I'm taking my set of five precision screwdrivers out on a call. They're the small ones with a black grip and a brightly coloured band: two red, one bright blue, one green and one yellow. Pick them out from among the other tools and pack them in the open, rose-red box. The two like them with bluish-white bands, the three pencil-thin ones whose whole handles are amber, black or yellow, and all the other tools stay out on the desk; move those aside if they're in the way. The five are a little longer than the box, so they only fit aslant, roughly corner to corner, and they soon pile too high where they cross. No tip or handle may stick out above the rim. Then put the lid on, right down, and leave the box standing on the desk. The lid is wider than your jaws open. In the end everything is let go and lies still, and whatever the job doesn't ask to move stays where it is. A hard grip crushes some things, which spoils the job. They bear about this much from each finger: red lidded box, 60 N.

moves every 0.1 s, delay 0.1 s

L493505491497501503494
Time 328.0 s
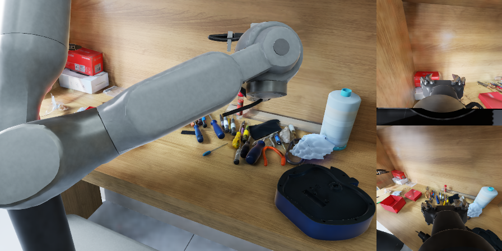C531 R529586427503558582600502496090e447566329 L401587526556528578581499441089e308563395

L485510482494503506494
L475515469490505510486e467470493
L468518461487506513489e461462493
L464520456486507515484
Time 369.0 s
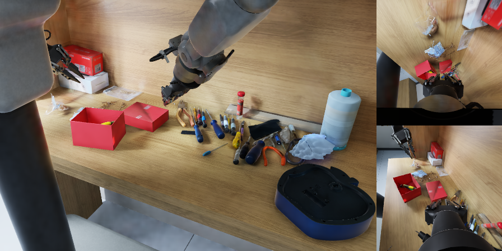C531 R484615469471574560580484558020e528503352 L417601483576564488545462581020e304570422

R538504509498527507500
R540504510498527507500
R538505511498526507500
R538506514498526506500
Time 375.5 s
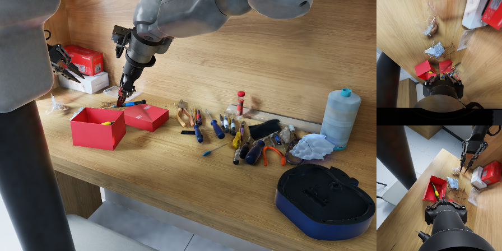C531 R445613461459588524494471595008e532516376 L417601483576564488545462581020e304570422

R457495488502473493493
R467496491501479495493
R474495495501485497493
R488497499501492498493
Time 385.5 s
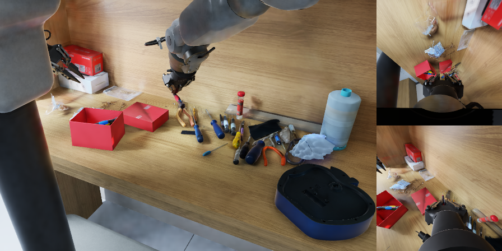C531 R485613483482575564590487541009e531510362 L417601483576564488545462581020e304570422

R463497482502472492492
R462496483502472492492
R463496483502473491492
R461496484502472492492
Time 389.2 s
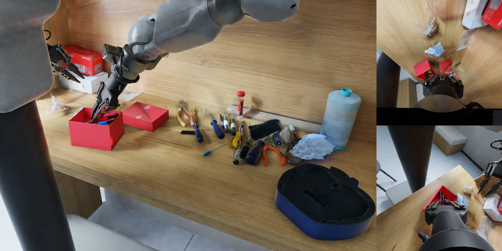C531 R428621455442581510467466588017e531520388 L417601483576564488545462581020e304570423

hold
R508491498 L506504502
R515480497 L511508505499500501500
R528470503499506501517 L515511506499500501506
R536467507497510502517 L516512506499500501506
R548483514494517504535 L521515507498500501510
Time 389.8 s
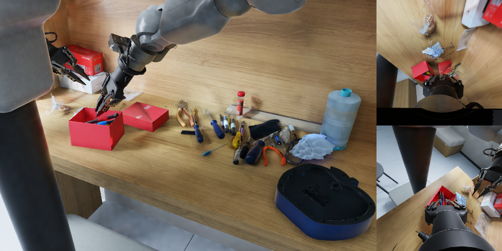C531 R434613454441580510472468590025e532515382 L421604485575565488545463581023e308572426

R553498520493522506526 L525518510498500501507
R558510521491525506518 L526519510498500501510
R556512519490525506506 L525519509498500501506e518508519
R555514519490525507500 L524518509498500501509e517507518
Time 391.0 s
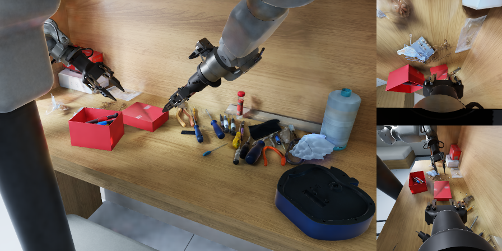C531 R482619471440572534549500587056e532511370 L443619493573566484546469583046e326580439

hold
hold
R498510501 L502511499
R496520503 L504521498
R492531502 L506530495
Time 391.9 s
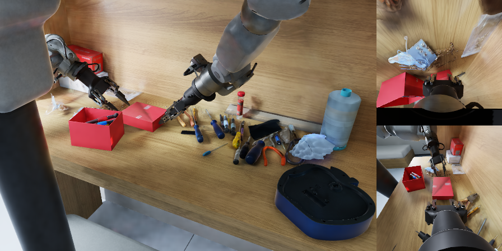C531 R478631474440572534549500587056e532517377 L447632491573566484546469583046e329581438

R488502505 L511501494e501500504
R490500502 L507500496e498499505
R489499501 L505499494
R489498501 L504498494
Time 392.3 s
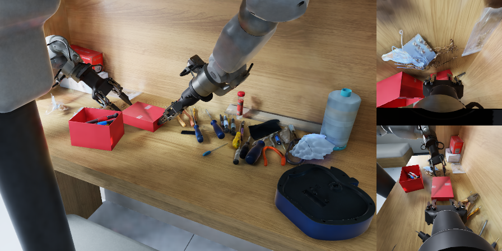C531 R478633475441573534550500587056e532518379 L449633491573567486546469583047e329581439

R489498501 L504498494
R489498501 L504498494
R489498501 L504498494
R489498501 L504498494
R489498501 L504498494
R489498501 L504498494
R489498501 L504498494
R489498501 L504498494
R489498501 L504498494
R489498501 L504498494
R489486501 L504487494
R489475501 L504476494
R490458502502498502500 L505458494
R490448503502498502500 L505448495
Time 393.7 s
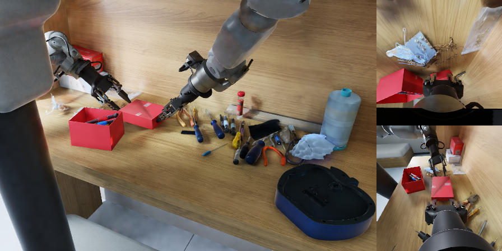C531 R477628474441574533550501587056e532515376 L448628490572568485546470584047e328581439

R483447498501497503500 L497446489499499498500
R476450493501495504500 L489448482499496499500e479494495
R466465483499491506500 L478463470498494501500e467490479
R460478478498489507500 L471474462498493502500
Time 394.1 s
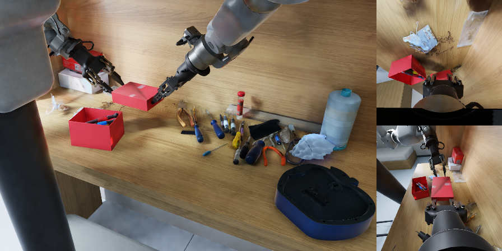C531 R473611472438573530546503589056e532510370 L444611486571569488542473586047e323579437

R455490474498489507500 L466486457497492503500
R453495474498489507500 L465489458496491503500
R454498473497488507500 L467492459496491503500
R455498475497489507500 L469492461497492502500
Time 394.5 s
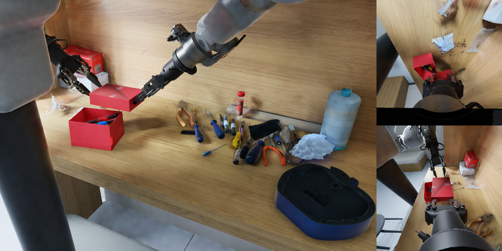C531 R460609462430569518534509594056e532510371 L429608472568574494531479593047e309572421

R463498480498491506500 L478493469497495501500
R469497484499493505500 L485493476497496501500
R479496492500496504500 L495493486
R485495496500497503500 L501493492
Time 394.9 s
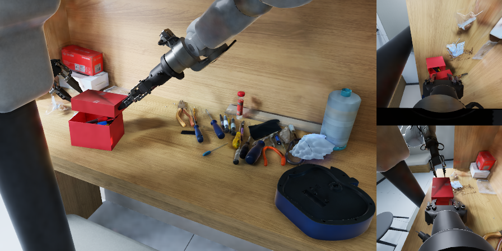C531 R451610455426566510524513596057e532512373 L419607463565576498524483596047e301564408

R488495498 L505494496
R488495499 L505494496
R489495499 L505494496
R489495499 L505494496
R489495499 L506494496
R489495499 L506494495
R489495499 L505494495
R489495498 L505494495
R489495498 L506494495
R489494499 L506494496
R489494499 L506494496
R488498498500498504500 L505495494500501499500
R488501497500498506500 L505496493499501501500
R488505496500498505500 L505500493
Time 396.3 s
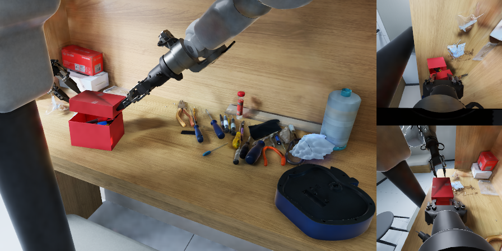C531 R450610455425565509523514596057e532512374 L418608462563577498523483596047e300563406

R489507497500499503500 L506503494
R487503496500499503500 L504503493
R485499494500498503500 L502499491
R481497492500498503500 L498496489e497492487
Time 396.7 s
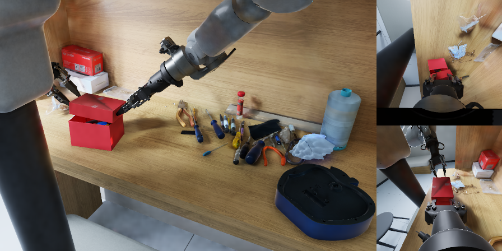C531 R449614454423564508523515596057e532514375 L418610461562578498524484596047e300562406

R478495491 L495495488e494488484
R480496492504499499500 L496499489503500495500
R484497494507499495500 L500502491506501491500
R484497493508499494500 L500506489506501490500
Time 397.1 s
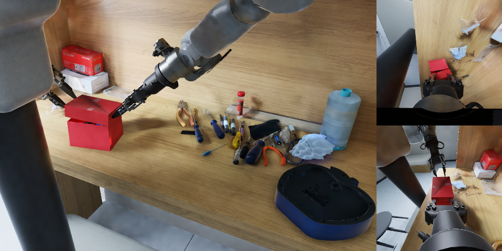C531 R447615453426566510523511597057e532513374 L415611460565576501523478595047e297557400

R484496494508498494500 L500508490506501490500
R487502495505498498500 L503511492502500494500
R489507497 L506514495
R493513499500499503500 L510514497
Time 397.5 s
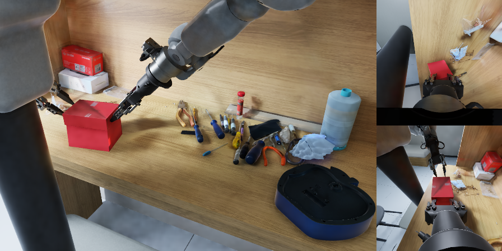C531 R446617452432572516523500597057e532512371 L414616458571570507521470593047e294551393

R494515500 L511514498
R492509499 L509506497
R490501498 L507499496
R490497498 L506495496
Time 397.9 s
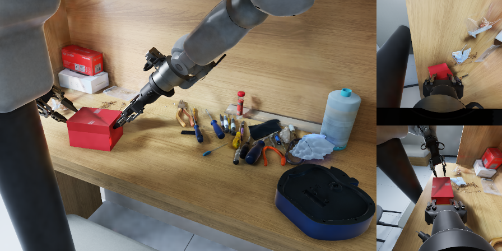C531 R447622453432571516523501597057e532514373 L415621459571570507521470593047e296553394

R490497498 L506495496
R490497498 L506495496
R490497498 L506495496
R490497498 L506495496
R490497498 L506495496
R490497498 L506495496
R490497498 L506495496
R490497498 L506495496
R490497498 L506495496
R490497498 L506495496
R501495495 L494493498
R513493491 L482492500
R521482482 L471481500
R527473477 L465471499
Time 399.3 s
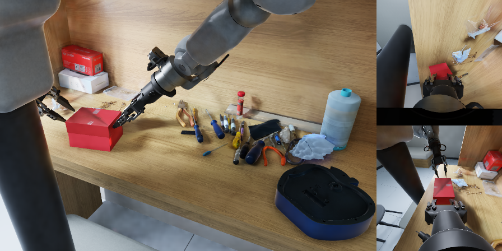C531 R448620449429569514521501598057e532512370 L411619458573569505521471593047e293549393

R520471479 L473470497
R515478485 L481477498e495477483
R507488493 L491488499e502490487
R503495498 L497495501
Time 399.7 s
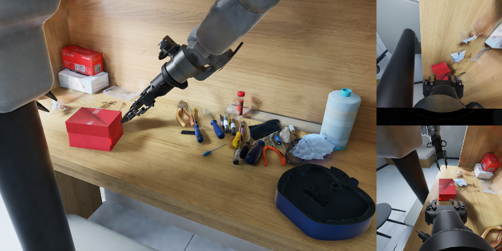C531 R455611442430570515522501598057e530505359 L401610457572569505521471593047e287538389

hold
hold
hold
hold
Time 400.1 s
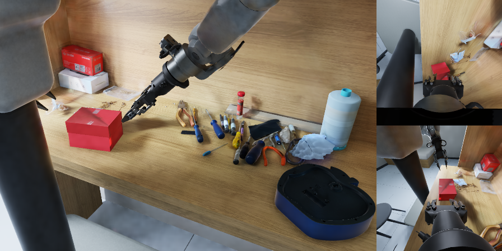C531 R456610442430570515522501598057e530504358 L401609457572569506521470593047e288538388

hold
hold
hold
hold
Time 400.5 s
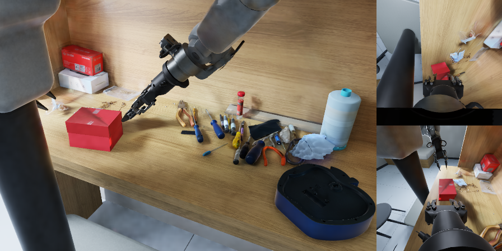C531 R456610442430570515522501598057e530504357 L401609457572569506521470593047e288538388

hold
hold
hold
hold
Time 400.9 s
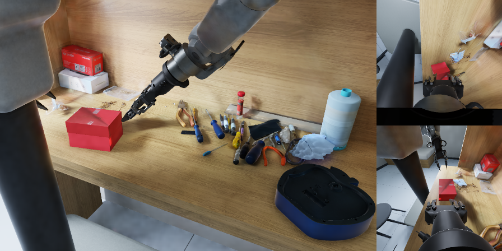C531 R456610442430570515522501598057e530504357 L401609457572569506521470593047e288537388

done
